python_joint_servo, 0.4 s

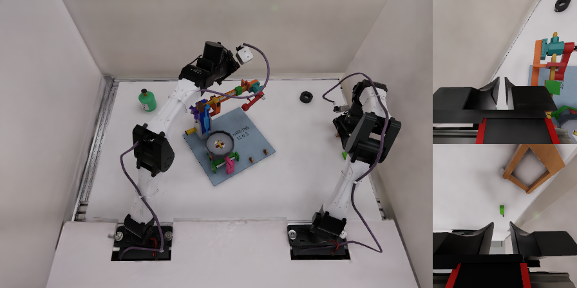R joints -23 131 113 -81 6 -32, 335 -484 63, -19 -3 -98, 17 -99 0, 38. L joints -30 127 133 -35 3 36, 545 11 268, 74 -47 -49, -68 -54 -50, 15. Camera -169 41 950, 50 1 -87, -1 -100 -1
right.servo_j([-0.399, 2.283, 1.974, -1.415, 0.106, -0.554])
right.gripper.move(0.038)
left.servo_j([-0.517, 2.225, 2.329, -0.611, 0.048, 0.636])
left.gripper.move(0.015)

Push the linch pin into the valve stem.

right.servo_j([-0.399, 2.283, 1.975, -1.429, 0.106, -0.550])
right.gripper.move(0.039)
